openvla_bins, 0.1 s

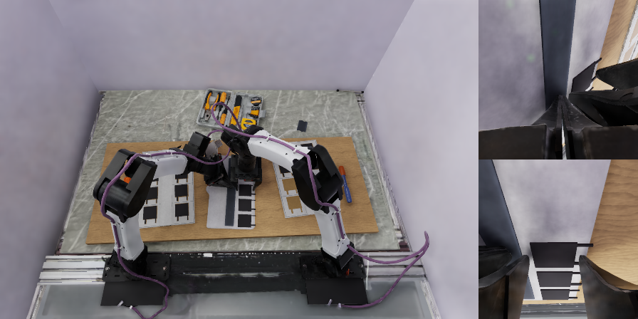R 21 93 1020, -2 50 87, 100 3 1, 53. L -32 86 1028, 70 28 66, 71 -39 -58, 0. Camera 964, 2 -50 -86

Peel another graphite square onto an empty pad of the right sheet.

127 129 128 128 128 128 154 128 128 128 128 129 128 0
